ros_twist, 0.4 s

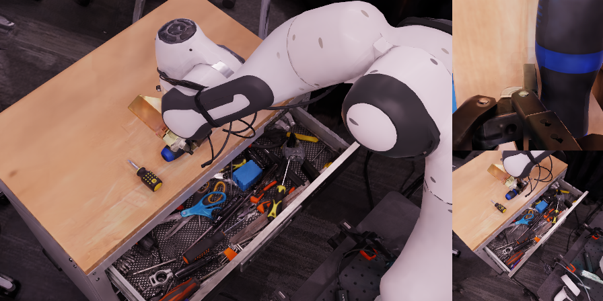R 586 54 25, 0 0 -100, 100 4 0, 38. Camera 23 464 1088, 38 -36 -85, -68 -73 0

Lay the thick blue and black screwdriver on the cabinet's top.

twist: {linear: {x: -0.001, y: 0.001, z: -0.002}, angular: {x: 0.00, y: 0.00, z: 0.00}}
gripper: {position: 0.000}
